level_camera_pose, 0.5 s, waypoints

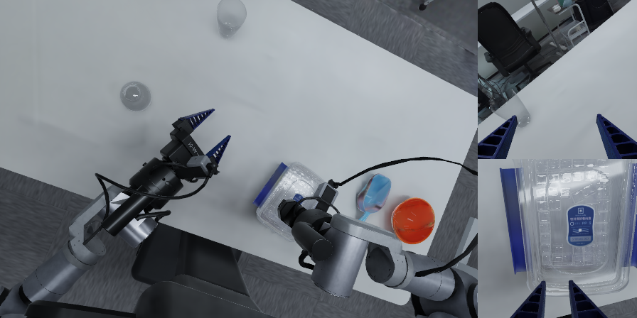R 252 698 -162, 7 99 7, 79 -1 -61, 23. L 61 639 61, 73 21 65, 53 44 -73, 77. Camera 852, 16 99 -3, 99 -16 0
R563674209507599507579499439023 L515660265573521565553544427077

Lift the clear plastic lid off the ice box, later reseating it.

R567671203502600503579500439027 L523672241592505538521577440052
